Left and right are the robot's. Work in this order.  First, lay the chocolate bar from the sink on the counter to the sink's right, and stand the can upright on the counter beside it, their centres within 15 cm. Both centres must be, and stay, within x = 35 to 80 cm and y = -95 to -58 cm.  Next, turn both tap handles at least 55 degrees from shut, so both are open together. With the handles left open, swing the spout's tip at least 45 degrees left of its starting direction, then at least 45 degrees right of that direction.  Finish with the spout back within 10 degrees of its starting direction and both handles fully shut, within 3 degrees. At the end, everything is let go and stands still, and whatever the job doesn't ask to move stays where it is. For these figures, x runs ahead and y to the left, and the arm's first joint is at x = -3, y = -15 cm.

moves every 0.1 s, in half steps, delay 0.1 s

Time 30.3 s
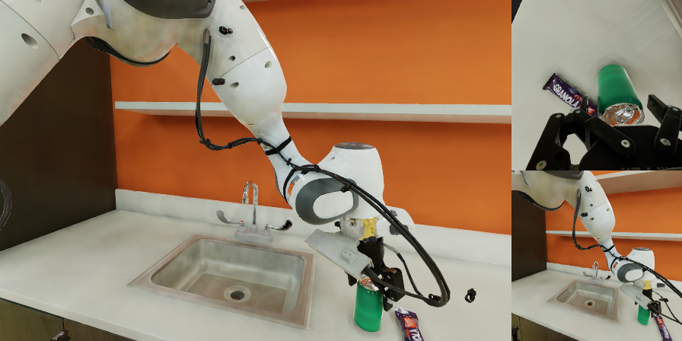C509 R565589376524596512454500589087e461459339

hold
hold
hold
hold
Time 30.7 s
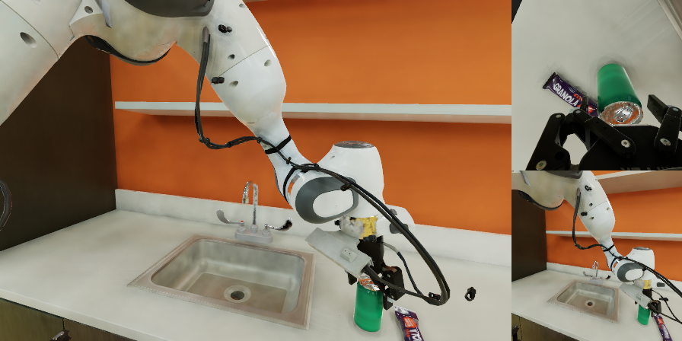C509 R565588376524596512454500589087e460457338

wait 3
R496484495
R492468494
R484432490
R474402485
R461388494500496503500
R447384502500494503500
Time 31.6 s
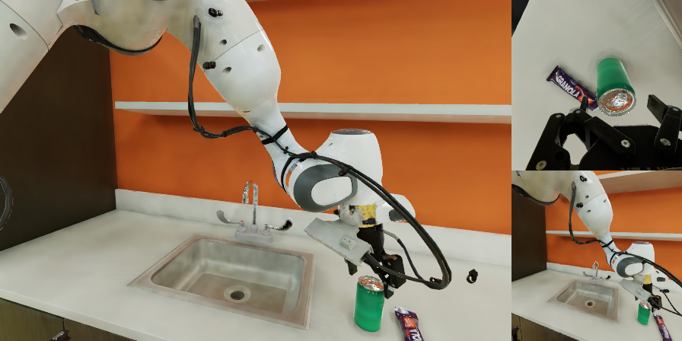C509 R565580376526596513453500588087e457454337

R437410537502486499500
R429440568502480496500
R422474607505470491460
R424494634507464486460
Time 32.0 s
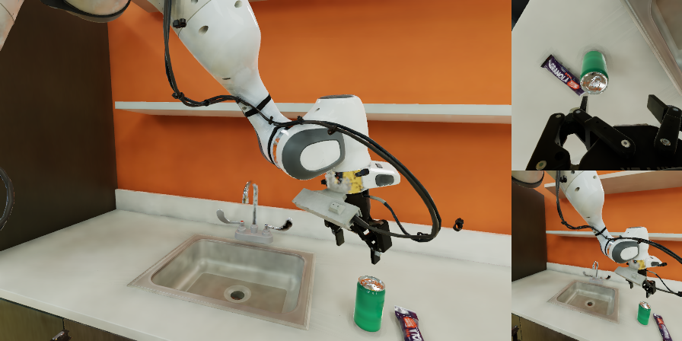C509 R555565386526595519444499583085e448446332

R429504651510458484460
R432506656511456483460
R438504659514454483460
R445506658517454483460
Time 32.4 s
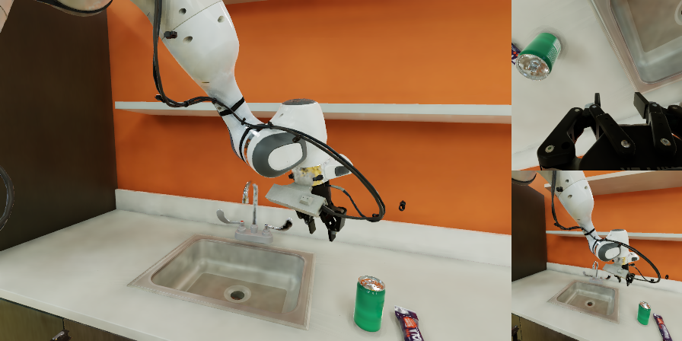C509 R541564411528591532426499568045e446445334

R452508658518456485460
R461510658517456486465
R474510647517462489475
R482512635516466491485
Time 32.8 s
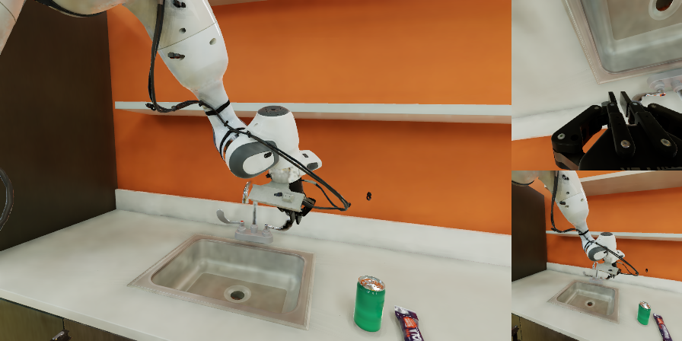C509 R528564433524586546412500548005e447448337

R496514608515476493495
R507514586512482495500
R518512556509492498500
R524510538507496499500
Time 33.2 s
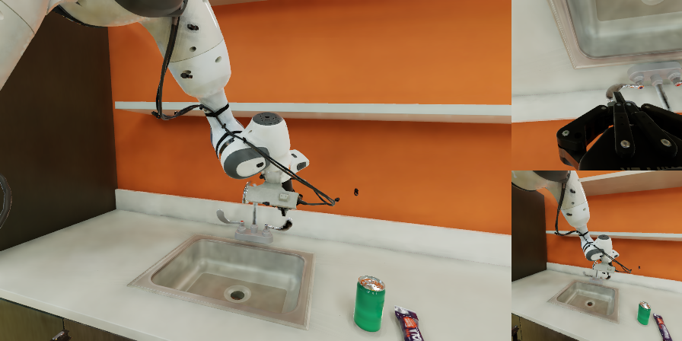C509 R524565446521583552407500536000e451451339

R526508522
R525506518
R524506516
R521506516
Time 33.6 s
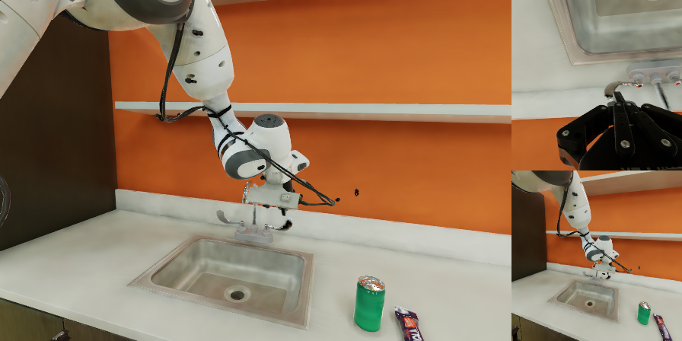C509 R525565447520582553406500535000e453453339

R518508516
R513508510
R508506506
hold
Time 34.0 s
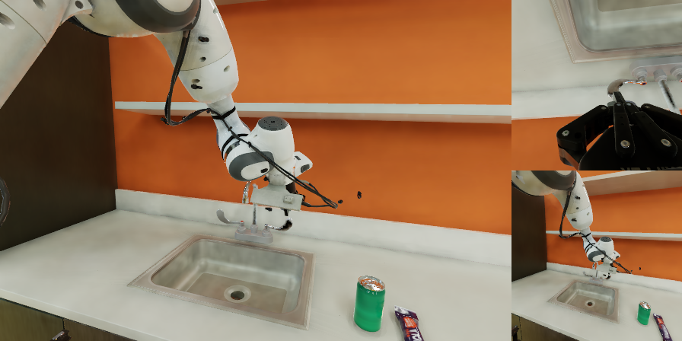C509 R527566448521581555407499536000e454454340

hold
R496496498
R497496497
R496496495
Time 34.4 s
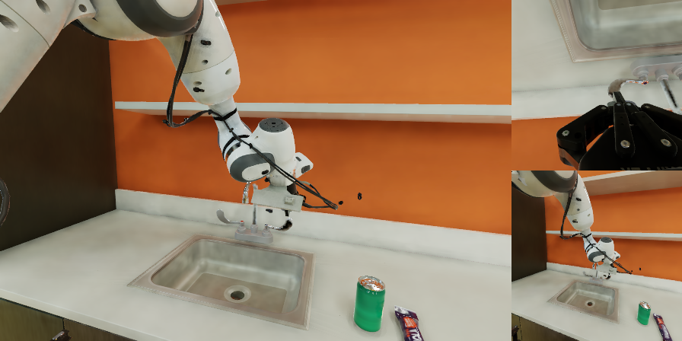C509 R528566449521581555407499536000e455455341

R496496495
R496496495
R498496494
R496496495
R496498495
R496498495
R496498495
R496500495
R496500495
R496502495
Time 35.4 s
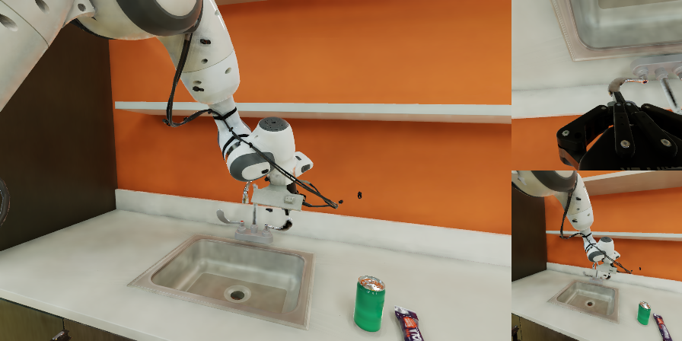C509 R528565449521581555407499536000e455455341

R496502495
R497502497
hold
hold
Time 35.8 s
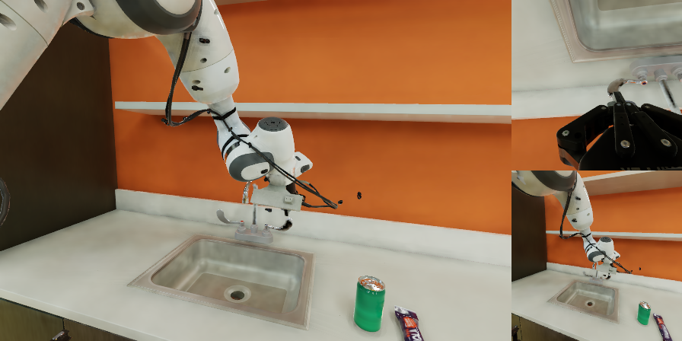C509 R527566449521581555407499536000e454455340

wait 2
R507502518
R513504534
R524510569
R534516602
R546528642498502501500
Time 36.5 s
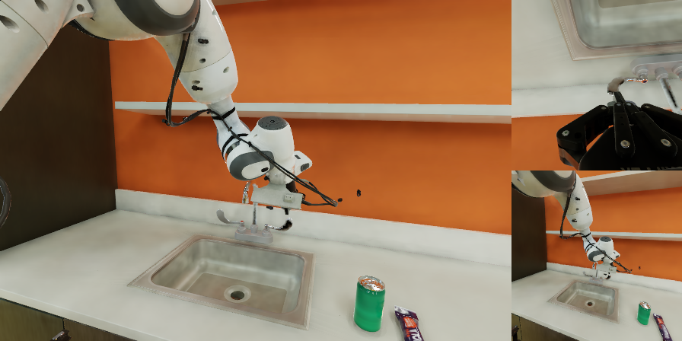C509 R528565451521581555407500536000e454456343

R558540665
R561554666
R561566657
R556590620
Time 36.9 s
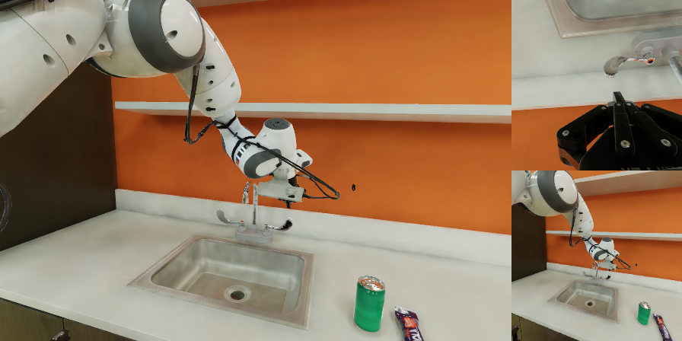C509 R532567473520581554407499536000e454469355

R552608590
R540610557
R532604538
R514574504
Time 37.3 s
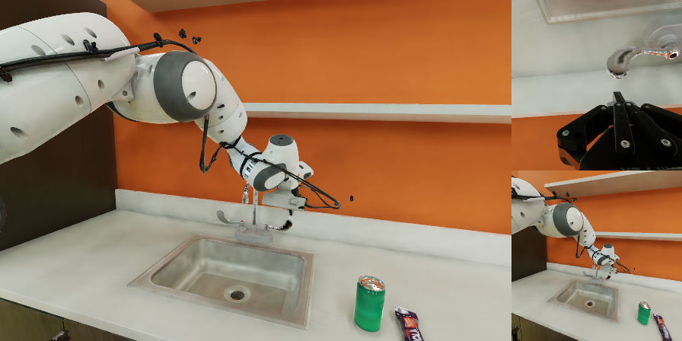C509 R536578481520582554407499536000e456483362

R502546477
R487522443
R469512416
R445506397
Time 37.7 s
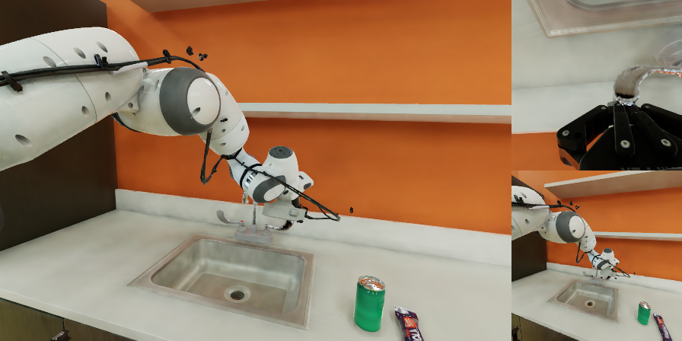C509 R537585477523581554407500538000e458485361

R426502387
R404502392
R388502401
R391498414
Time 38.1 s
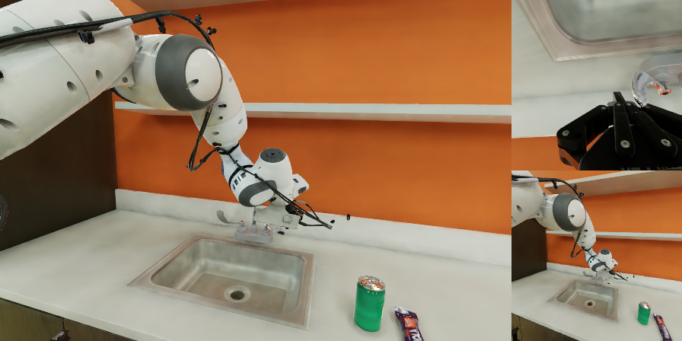C509 R527585466522580555407500538000e459474355

R402492423
R434466422
R466440422
R478422433
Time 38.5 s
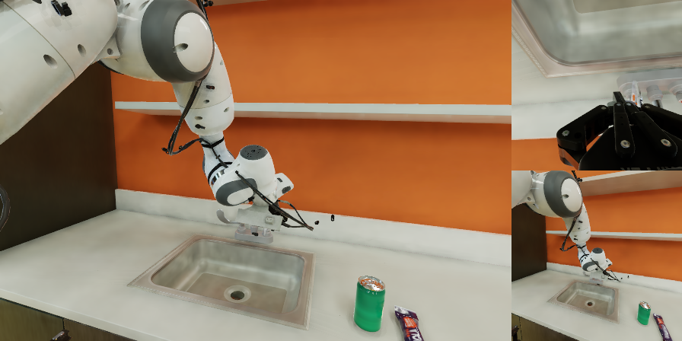C509 R517582458522581554407500537000e456465350

R478416440
R441440464
R406466482
R364486502
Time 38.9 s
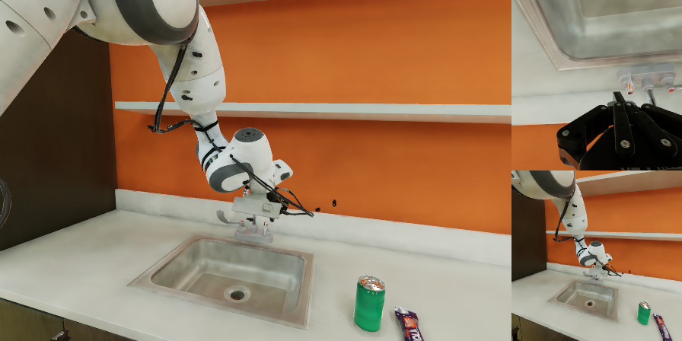C509 R513571451523581554407501537000e450455344

R338496516
R327498533
R327496546
R339494570
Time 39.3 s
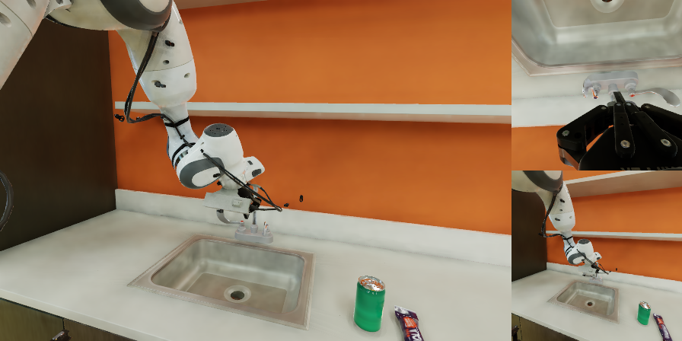C509 R491571454520582554406500535000e440451345

R353492592502506499500
R383494616503506497500
R407498638
R459506665
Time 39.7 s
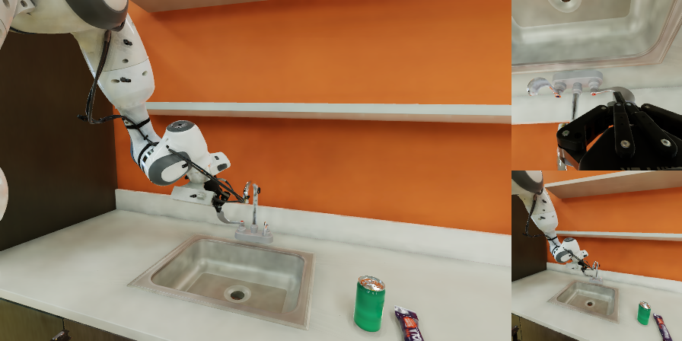C509 R465568466521582554407500536000e420452353

R505516684
R538524685
R552532681
R543560651
